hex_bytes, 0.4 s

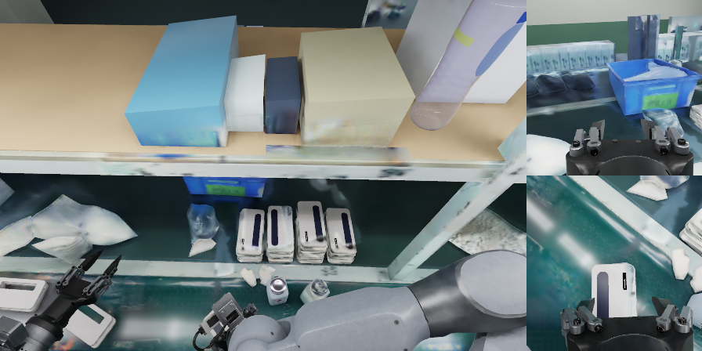R -82 777 98, -25 93 26, 73 0 68, 83. L -388 663 233, 24 32 92, 97 0 -26, 53. Camera 869, 0 81 59, 100 0 0

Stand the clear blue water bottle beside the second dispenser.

916C6F5047E084E878159781AAE9B57EF6718086B3
